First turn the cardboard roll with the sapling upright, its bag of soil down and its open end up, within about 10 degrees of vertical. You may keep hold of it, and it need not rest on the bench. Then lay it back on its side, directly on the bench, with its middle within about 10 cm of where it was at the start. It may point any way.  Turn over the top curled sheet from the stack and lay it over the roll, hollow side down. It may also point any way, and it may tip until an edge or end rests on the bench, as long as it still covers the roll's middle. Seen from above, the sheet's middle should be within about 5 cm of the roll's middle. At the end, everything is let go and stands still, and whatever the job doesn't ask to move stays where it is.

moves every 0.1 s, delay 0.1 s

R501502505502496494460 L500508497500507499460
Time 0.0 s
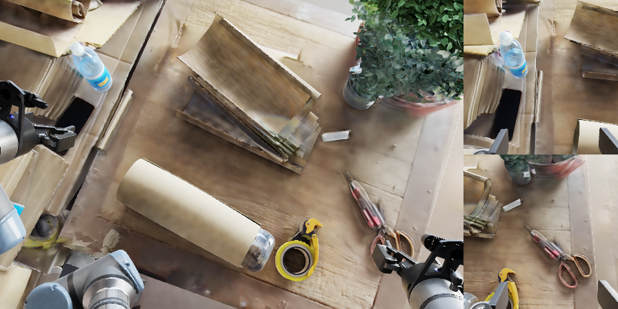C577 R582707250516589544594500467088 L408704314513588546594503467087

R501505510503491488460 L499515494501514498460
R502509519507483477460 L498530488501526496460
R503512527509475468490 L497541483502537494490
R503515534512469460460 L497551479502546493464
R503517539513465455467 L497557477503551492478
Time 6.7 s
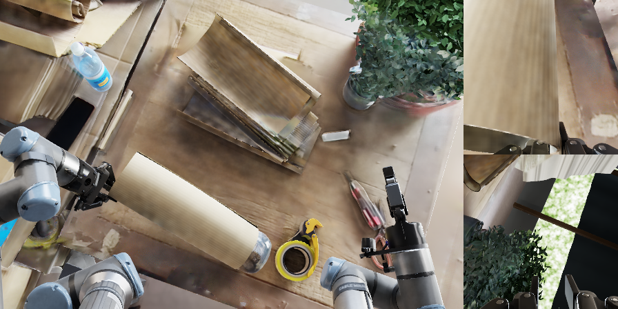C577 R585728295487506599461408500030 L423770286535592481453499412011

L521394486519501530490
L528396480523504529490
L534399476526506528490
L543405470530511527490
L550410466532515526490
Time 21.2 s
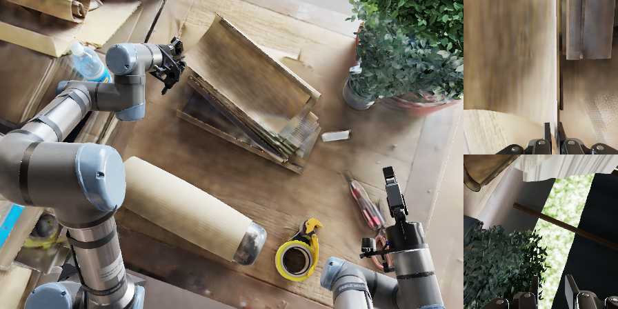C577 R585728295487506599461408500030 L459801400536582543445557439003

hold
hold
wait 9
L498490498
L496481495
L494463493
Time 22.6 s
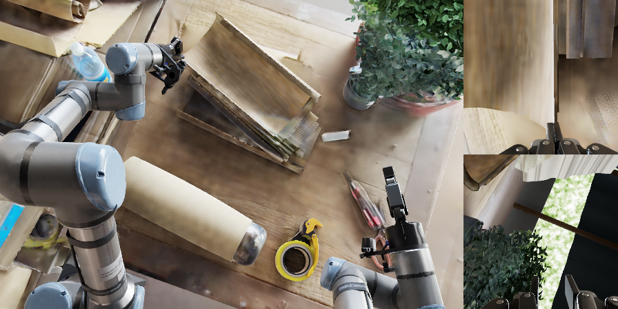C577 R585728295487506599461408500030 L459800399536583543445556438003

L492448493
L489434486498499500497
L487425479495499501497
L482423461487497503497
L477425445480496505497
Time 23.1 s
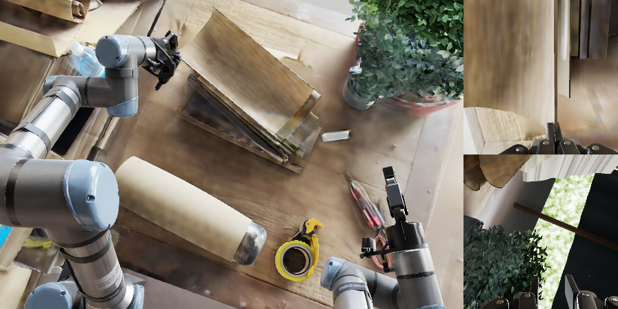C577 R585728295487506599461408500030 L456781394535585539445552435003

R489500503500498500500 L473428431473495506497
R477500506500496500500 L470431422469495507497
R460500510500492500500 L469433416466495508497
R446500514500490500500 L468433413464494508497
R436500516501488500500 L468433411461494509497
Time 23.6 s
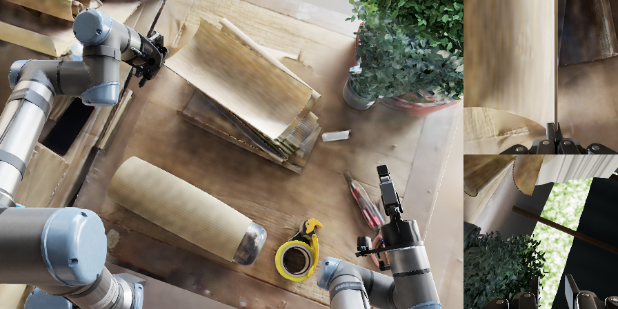C577 R579728297483506598461408499030 L448763374528595514445528421003

R430500517501488500500 L468433411459493510497
R427500518501487500500 L467432411455493511497
R426500518500487500500 L467431411451492512497
R427500518500487500500 L468432415450492512497
R427500518500487500500 L469436419449492512497
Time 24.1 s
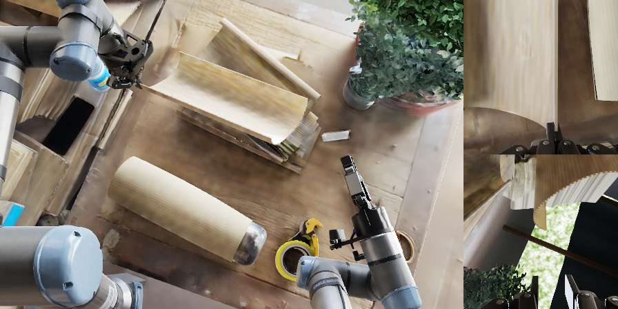C577 R558728302470505595461408493030 L438744347517594471451483414003

R437500516500489500500 L474445433456493510497
R446500514500491500500 L478455446463495509497
R463500510500494500500 L485469464475497506497
R477500506500496500500 L491481479485498504497
R487500504 L495489489492499502497
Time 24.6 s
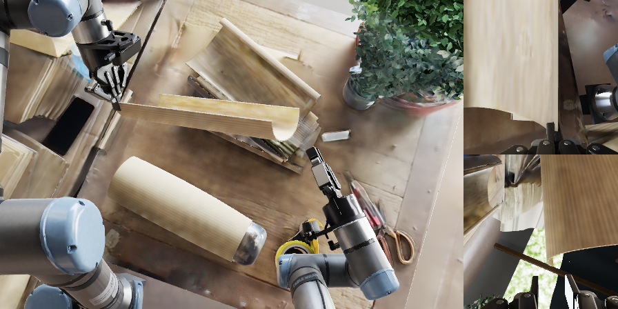C577 R541728306460505592462408489030 L432730329512577437459446427003

R494500502 L497495495496499501497
R497500502 L498497498
hold
hold
hold
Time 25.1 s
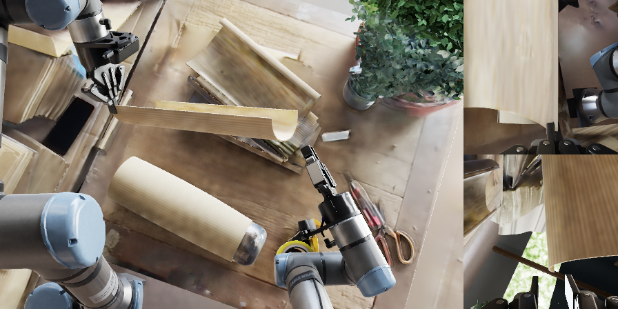C577 R540728307460505591462408489030 L431729328512575435460443428003

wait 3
R497499509
R493497518499500500500
R489497529
R485496537499500499500
R484498539
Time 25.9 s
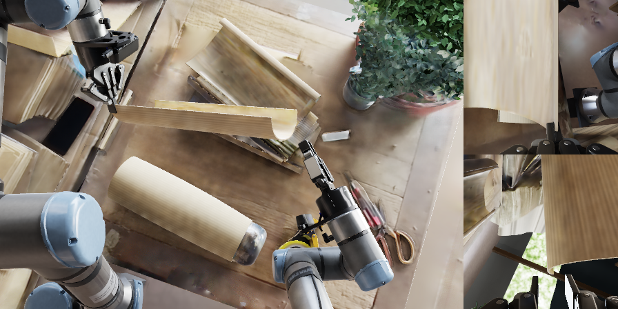C577 R538727312459506591462408489030 L431729329512575435460444428003

R483499540
R485501534
R487501530
R489501524
R491501520
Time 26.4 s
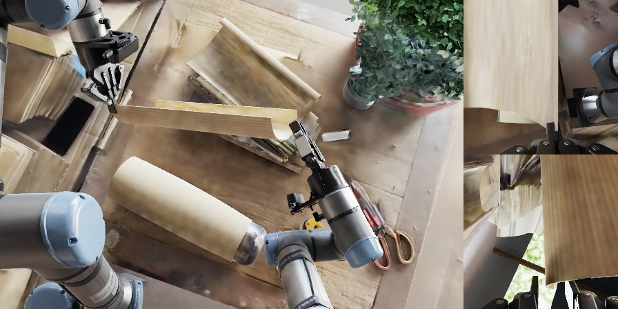C577 R533727322459507591462408490030 L431729329512575435460444428003

R494501514
R496501509
R498501505500500500470
R499500503500500500470
R500500501500500500470
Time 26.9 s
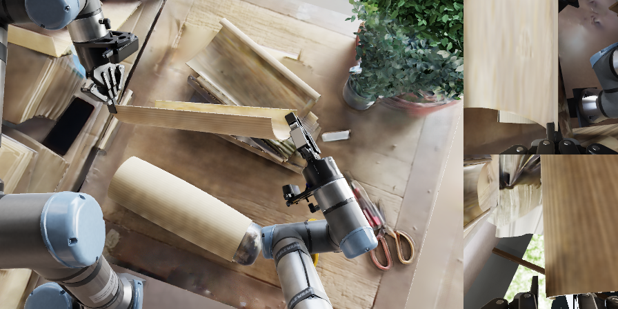C577 R532727326459507591462408490030 L431729329512575435460443428003

hold
R501500499500500500481
R500500499500500500492
R500500499500500500492
R500500499500500500492
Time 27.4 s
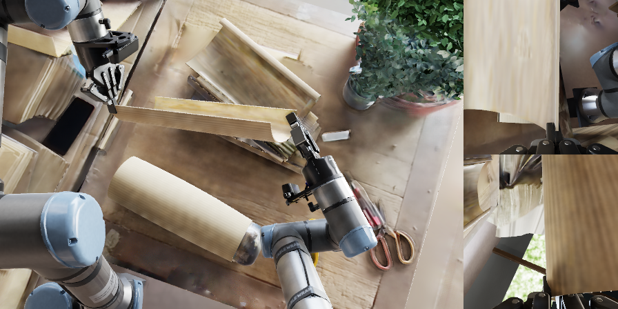C577 R532728326460507591461408490009 L431729328512575435460443428003

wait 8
L500500501500500500530
L500500501500500500530
L500500501500500500530
L500501500500500500530
L499501500500500500517
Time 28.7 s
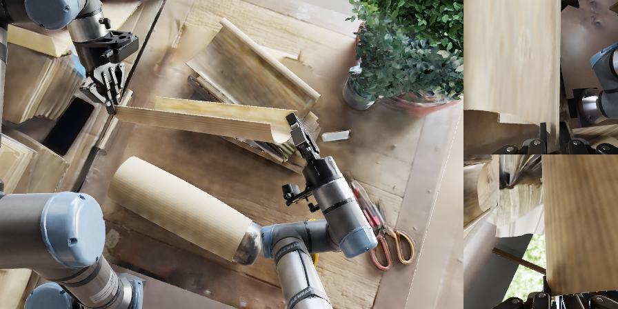C577 R532728326460507591461408490009 L431729329512575435460444428030

hold
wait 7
L493489511
L485479522
R497506488493502503492 L468459522
R494512477487504506492 L454443518
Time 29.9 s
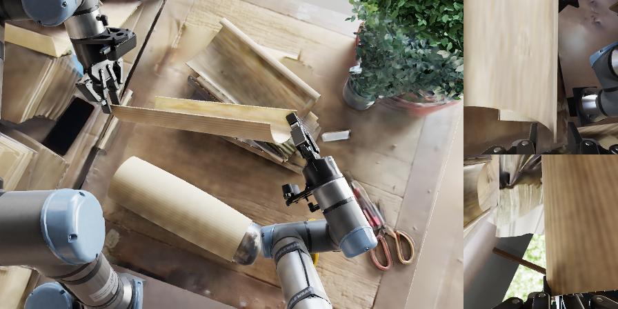C577 R532728326460507591462408490009 L429726332512575435460444427033

R489522456475508513492 L451441510
R485531438466511518492 L453443503
R481539423458514522492 L466459500
R479545413453515524492 L478474499
R478548407450516525492 L488486499
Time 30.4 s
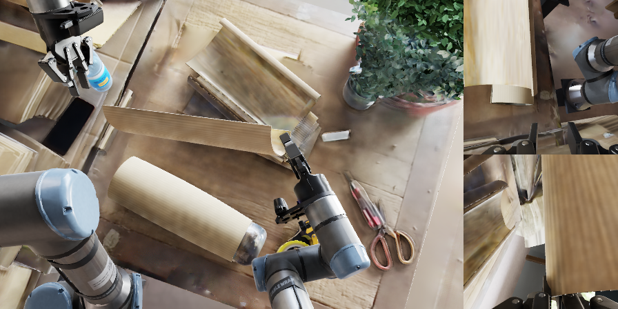C577 R527735311465530589478405523009 L416710334512575435460444427033

R478550403448517526492 L495493500
R477552402447517526492 L498497500
R476552401447518526492
R475554401447518526492
R473555401447518526492
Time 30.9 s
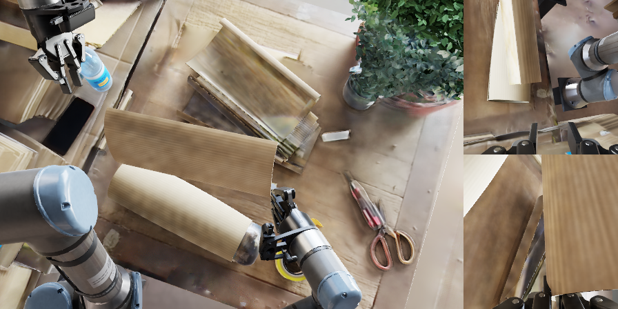C577 R519750282465564569511430571008 L414708334512575435460444428033

R471558402447517526492
R469559404448517526492
R467560406449517525492
R466560408449516525492
R471558423457514521492
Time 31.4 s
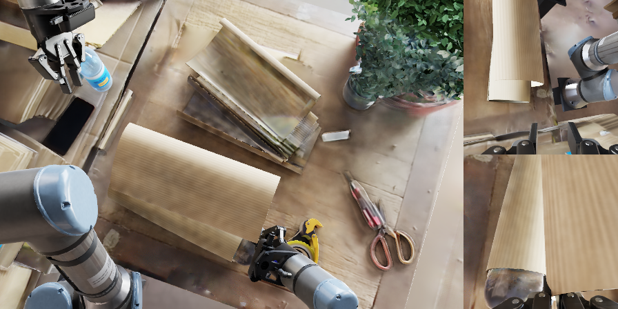C577 R509767254454581535538483591008 L414708334512575435460444428033

R476557437465511517492
R484551458476508511492
R491546474486505507492
R495538485492502504492
R498532492496501502492
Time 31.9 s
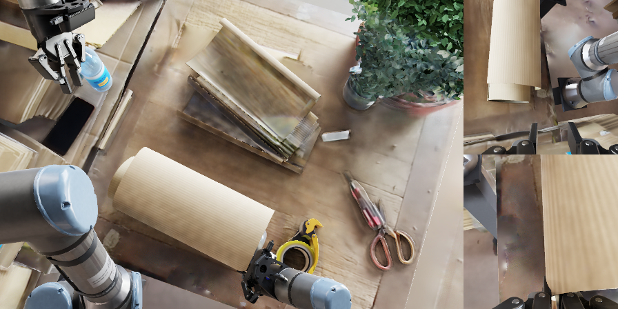C577 R503784239444581516547515587008 L414708334512575435460444428033

R500522496
R501514498
R501508499
R501504499
R500502499
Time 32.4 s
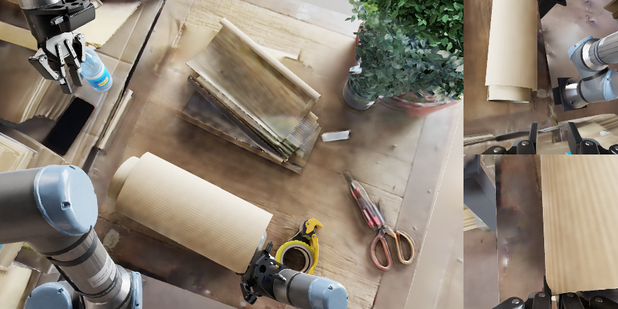C577 R503789238444581515547517587008 L414708334512575435460444428033

hold
hold
hold
R499500498500500500515
R498500497500500500515
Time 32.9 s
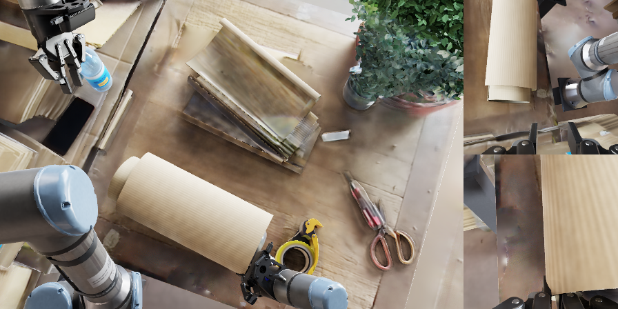C577 R503789238444581515547517587008 L414708334512575435460444428033

R498500497501500500515
R499499498501500500515
R507496495501500500509
R515492492
R523486488
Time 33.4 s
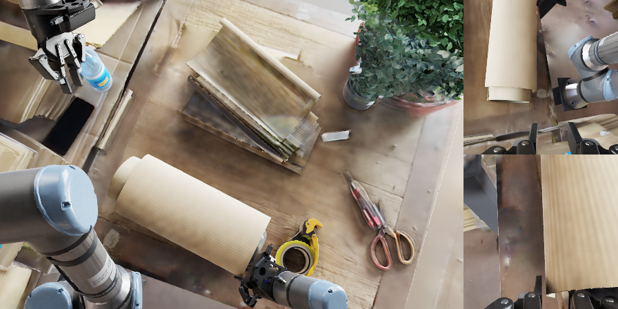C577 R504788237444581515547516587023 L414708334512575435460444428033

R528481484
R525468482
R521456481
R515445480
R511437479
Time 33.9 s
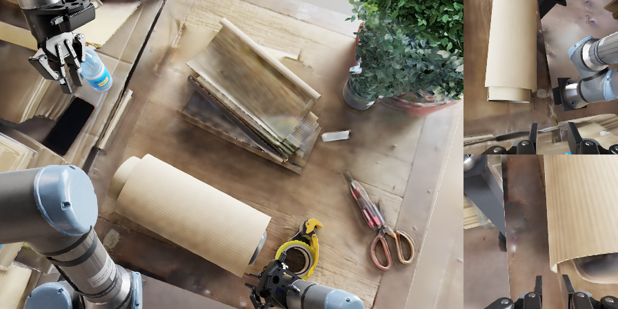C577 R511778231444581515547516587023 L414708334512575435460444428033

R508442481
R506450484
R504465489
R503478493
R502487496
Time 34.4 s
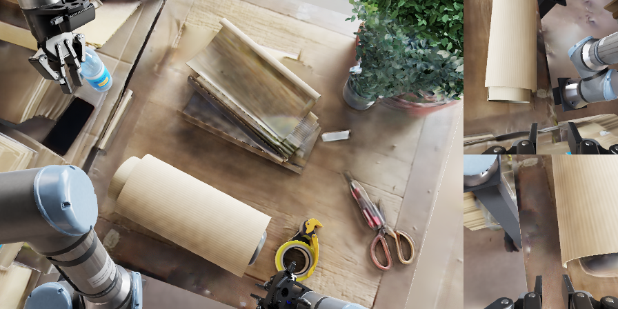C577 R513765227443581515547516587023 L414708334512575435460444428033

R501493498
R500496499
R500497500
hold
hold
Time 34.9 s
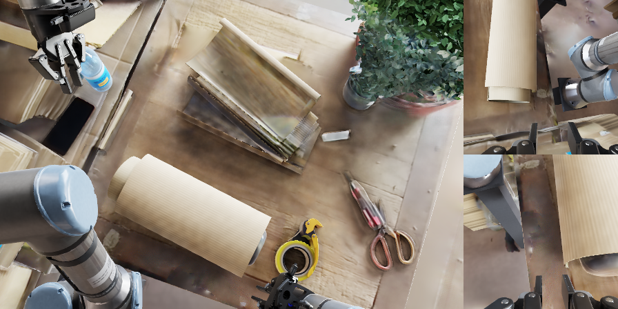C577 R513764227444581515547516587023 L414708334512575435460444428033

hold
hold
hold
hold
hold
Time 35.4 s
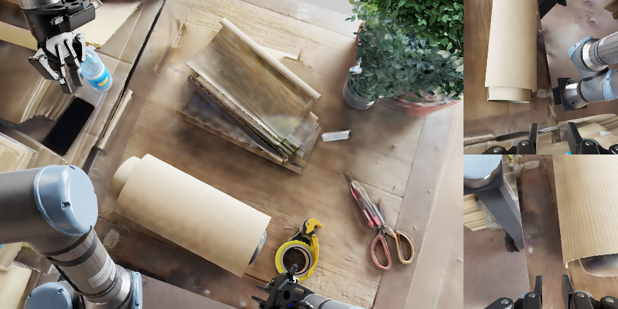C577 R513764227444581516547516587023 L414708334512575435460444428033

hold
hold
hold
hold
hold
